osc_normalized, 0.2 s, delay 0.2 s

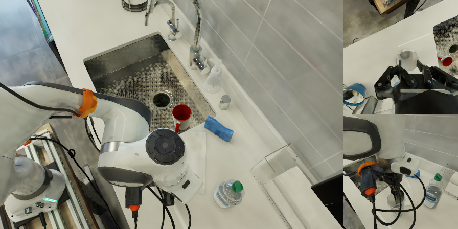R 383 -275 145, 0 0 -100, 43 90 0, 57. Camera 314 -414 895, 24 40 -88, 86 -52 0

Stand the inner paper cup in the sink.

[-0.001, -0.008, -0.032, 0.000, 0.000, 0.000, -0.30]
